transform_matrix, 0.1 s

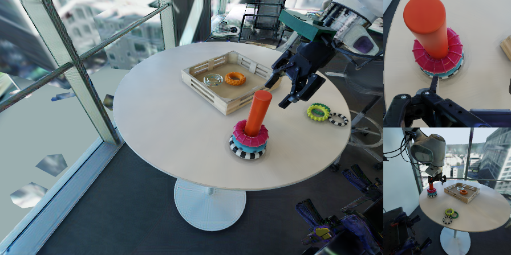R 516 107 141, 16 45 -88, 92 -39 -3, 88. Camera 267 492 453, 60 -32 -73, -48 -88 -2
matrix: 0.355 0.921 0.160 0.516 0.807 -0.388 0.445 0.107 0.472 -0.029 -0.881 0.141; gripper: 0.088

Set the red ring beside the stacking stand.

matrix: 0.370 0.910 0.185 0.463 0.813 -0.414 0.410 0.127 0.450 -0.001 -0.893 0.160
